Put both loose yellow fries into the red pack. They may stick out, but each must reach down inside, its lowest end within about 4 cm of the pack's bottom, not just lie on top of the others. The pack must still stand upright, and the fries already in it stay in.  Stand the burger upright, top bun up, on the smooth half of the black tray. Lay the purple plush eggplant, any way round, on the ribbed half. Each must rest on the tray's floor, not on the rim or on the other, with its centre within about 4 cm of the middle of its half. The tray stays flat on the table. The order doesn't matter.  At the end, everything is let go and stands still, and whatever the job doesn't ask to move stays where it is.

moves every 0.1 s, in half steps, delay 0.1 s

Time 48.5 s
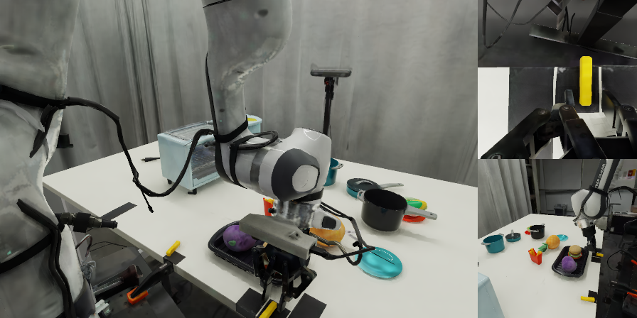C521 R514619355478594474422499562035e478456339

R500504500499502498466
R500502500500500500466
R500500500500500500468
R500500500500500500479
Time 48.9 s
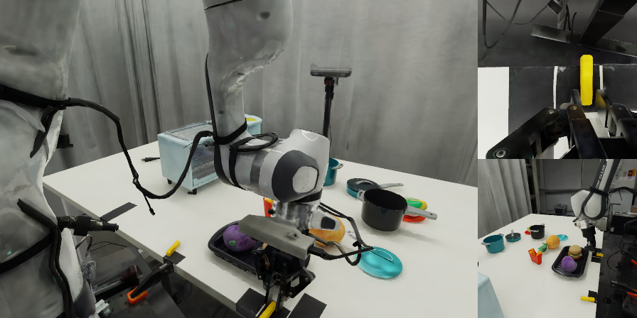C521 R514619355478594473422500563017e478457339

R500500500500500500488
R500500500500500500491
R500500500500500500491
R500500500500500500490
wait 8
R500492500
R500486500
R500462500501500498491
R499438498503500497490
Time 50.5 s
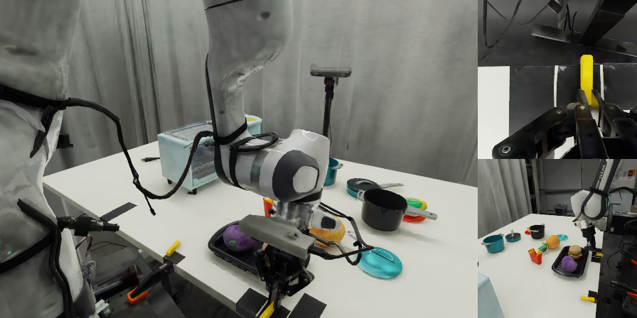C521 R514619355479594473422500563010e477456339

R498404501509502489491
R491376498512502484491
R483364513519504478491
R479360527525504470490
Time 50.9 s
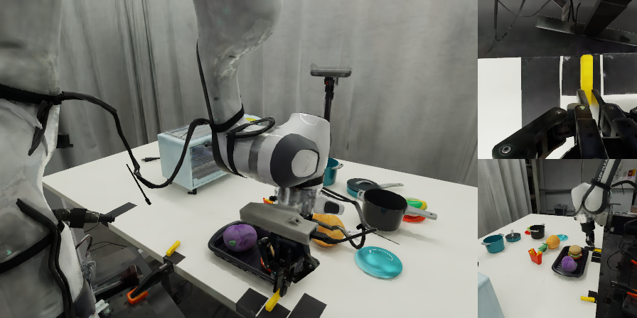C521 R517610357485596477423503564010e470451336

R479386550526502469491
R479414564525502470491
R479440573523502472491
R482458580522504475491
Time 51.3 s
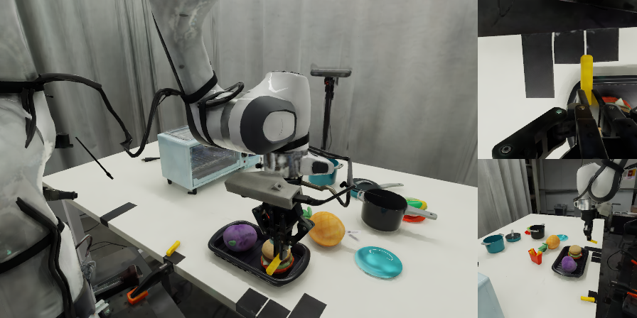C521 R518595366500599488425508566010e454443331

R485470586520506475491
R490474586519506478490
R494474587518506476490
R498474586518504476491
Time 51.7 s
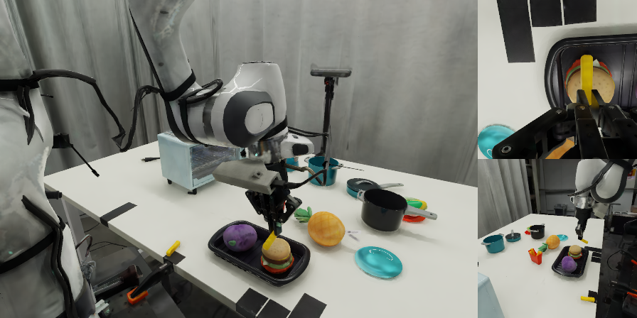C521 R518591380513599499428510568010e449442332

R498480565513504482491
R498484563511504482491
R501486568513504482491
R505486576513504482491
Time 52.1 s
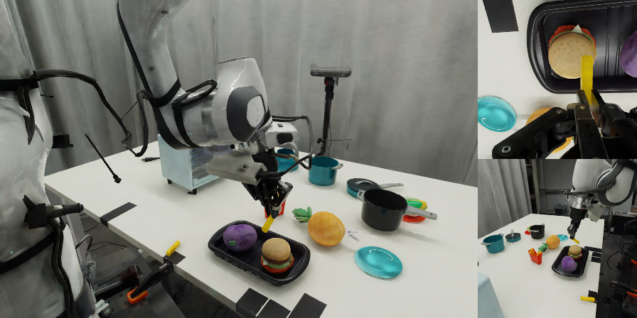C521 R518588392524597506430513570010e449442333

R508488577514506483491
R511488580514506483491
R512488584516504483491
R513488588515504481490
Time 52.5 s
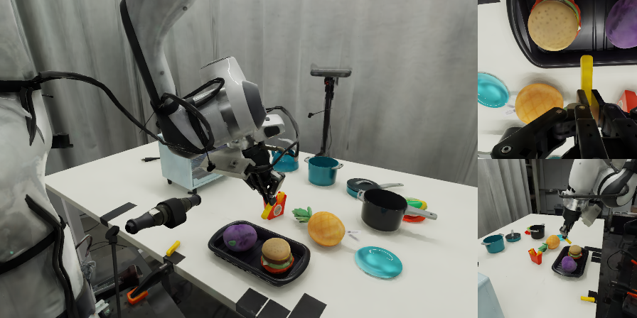C521 R518586403534593512433516572010e451443334

R516488589517504480491
R519486594517506478491
R522484598516506477491
R522486581511506480491
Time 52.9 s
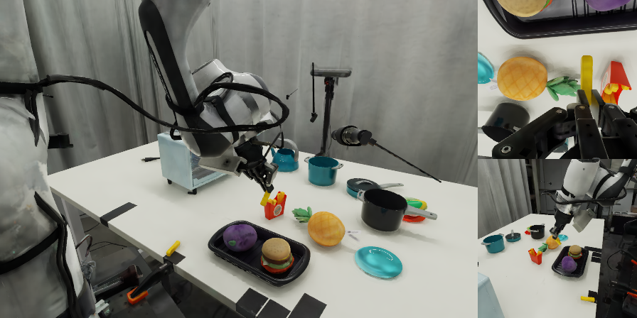C521 R518583417544587520436515575010e455445339

R520488584513506480490
R520490582512506478491
R519490580514506477491
R515492566511504482490
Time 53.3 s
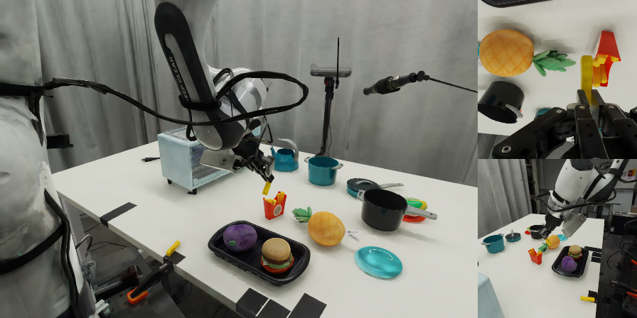C521 R520582428553581525439516578010e457447343

R513500559510504483491
R514504548508504483491
R512508542508504485491
R511508536509502487491
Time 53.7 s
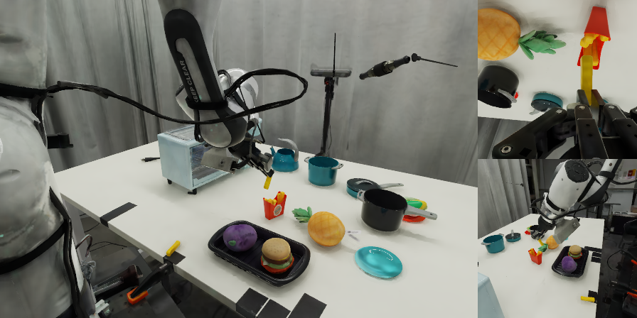C521 R521582435559576528441517579010e459449346

R509506531507502488491
R509504524505502490491
R508506521504502491491
R507508517504502491491
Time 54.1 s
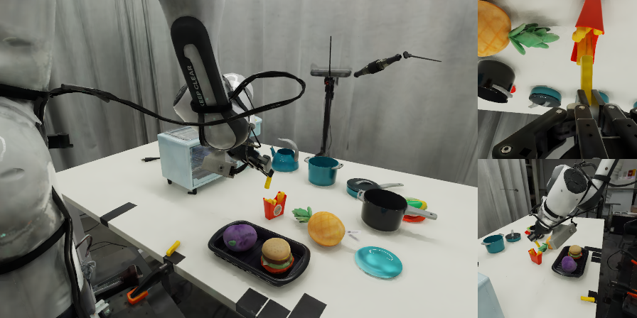C521 R522584439563572530443516580010e461451350

R506510515503502489491
R505508511504502491491
R505504509502500493491
R504498507
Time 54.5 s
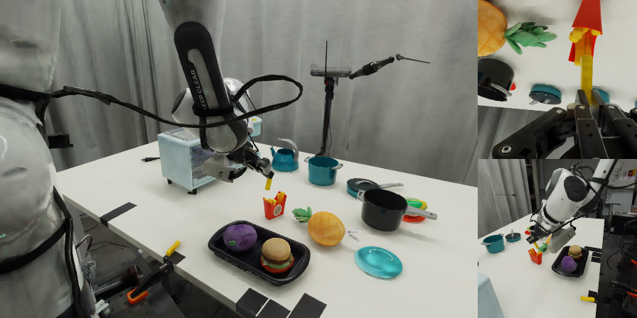C521 R522586440565570531444516581010e462452351

R506494507
R506492505
R506494505
R503496503
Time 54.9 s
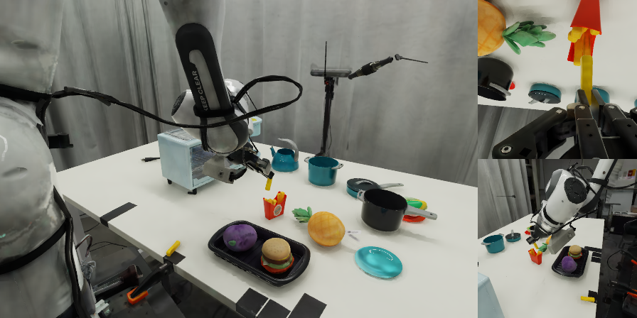C521 R522586440565569531444516581010e462452351

hold
hold
hold
hold
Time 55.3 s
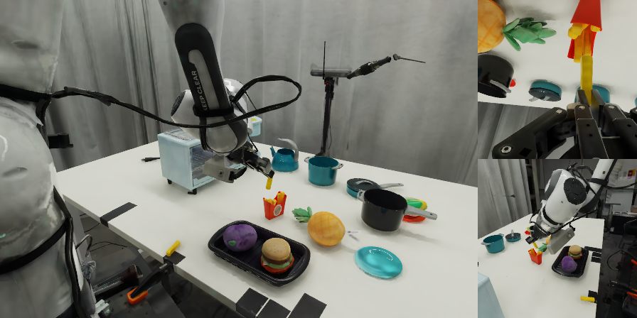C521 R522585441566568531444517581010e462452352

hold
R502502501
R505504503
R508506506
R513510509
R513510509
R515512508
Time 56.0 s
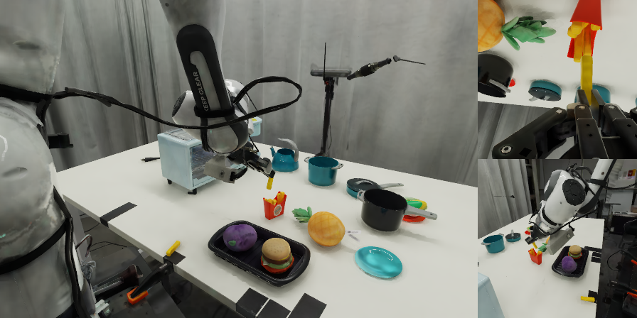C521 R523586441566568531444517581010e463453352

R515512508
R515510508
R517510508
R519512507
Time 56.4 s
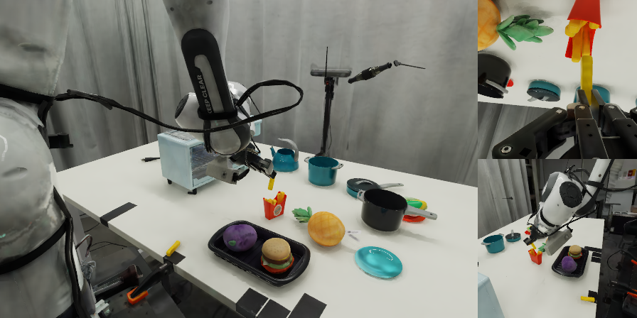C521 R524587443566568531444517581010e464454354

R519512507
R521512506
R521512506496498501491
R520512505
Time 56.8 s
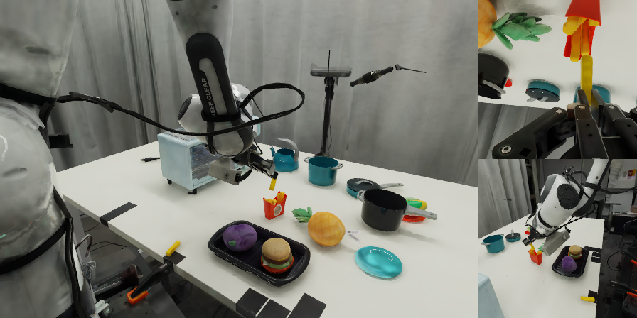C521 R526588444566568532444517581010e466456355

R518514503
R515518502
R513516500
R512518499
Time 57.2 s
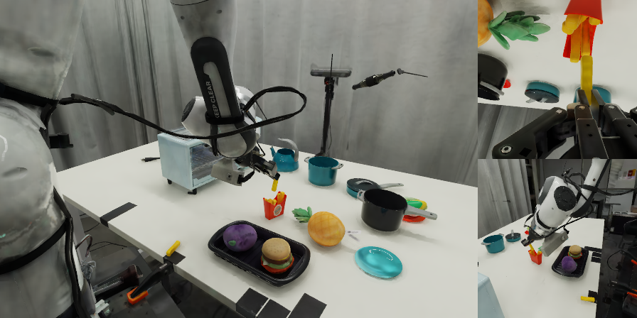C521 R527590446566568532444517581010e468457356

R509518495
R509516495
R508518493
R508518493
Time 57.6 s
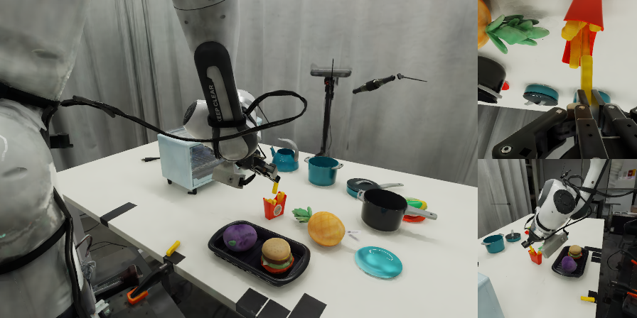C521 R528592446566568531444518581010e469458357

R508518493
R507520494
R507520494
R507518494
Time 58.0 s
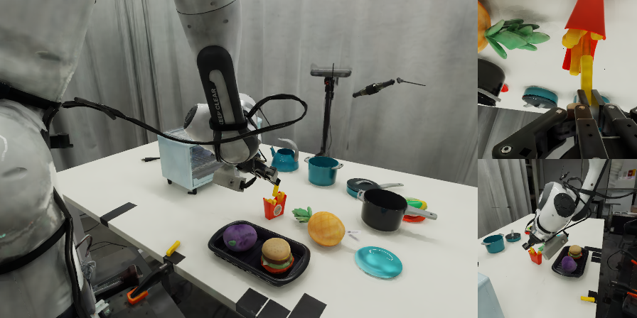C521 R528595445566568531443518580010e470460358

R507520494
R507520494
R507518496
R505518496
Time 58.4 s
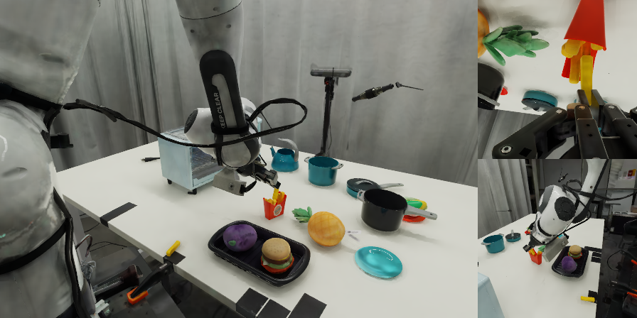C521 R528597445566568531443519580010e471461359

R503520497
R503518497
R504516499
R502514499
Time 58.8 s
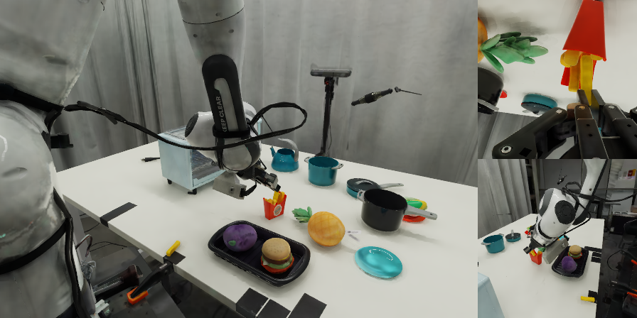C521 R528600445566568531443518580010e472462359

R502508499
R502506499
hold
hold
